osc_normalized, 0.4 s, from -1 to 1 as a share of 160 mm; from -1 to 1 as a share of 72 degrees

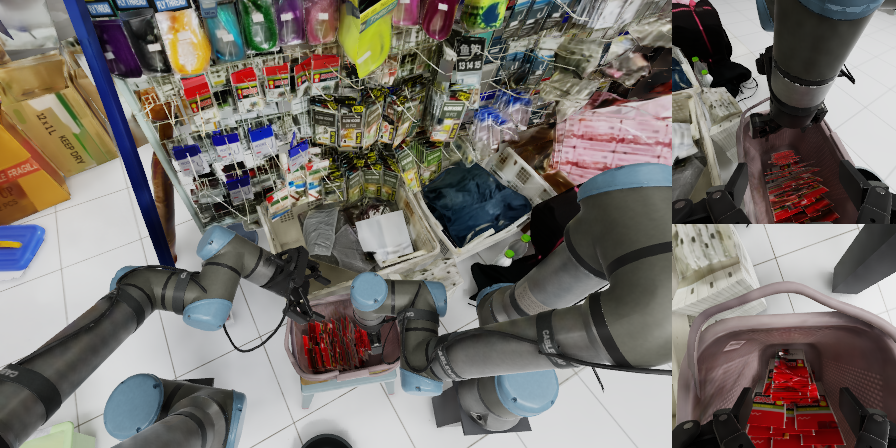R 182 -116 401, 2 -14 -99, -100 -9 0, 85. L 210 9 562, -18 -71 -68, -98 18 7, 88. Camera -102 4 1380, 54 -3 -84, -6 -100 0

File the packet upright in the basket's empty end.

[-0.001, -0.002, 0.340, 0.000, 0.000, 0.000, -1.00, 0.000, 0.000, 0.000, 0.000, 0.000, 0.000, -1.00]
